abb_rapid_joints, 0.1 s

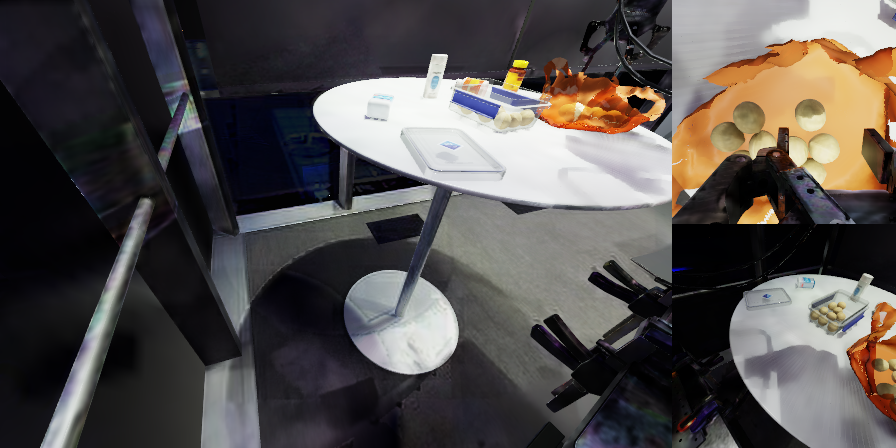R joints -26 33 -14 -84 10 113 32, 565 -413 123, 1 2 -100, 95 30 1, 57. Camera 300 522 226, 63 -44 -64, -54 -84 4
MoveAbsJ [-25.9,33.1,-13.8,-84.1,10.3,113.2,31.5], vmax, fine, tool0;
g_MoveTo 56.7;

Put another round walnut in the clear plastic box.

MoveAbsJ [-25.7,36.7,-13.7,-85.8,9.8,119.2,30.1], vmax, fine, tool0;
